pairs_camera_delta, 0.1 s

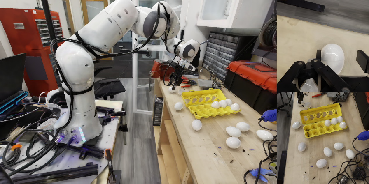R 250 -40 1017, -38 85 36, -22 -46 86, 64. Camera 478, 2 -88 -47

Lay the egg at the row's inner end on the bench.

position x=-2 y=+0 z=-2 rotation rx=-0.1 ry=+0.0 rz=+0.2 grip=-1
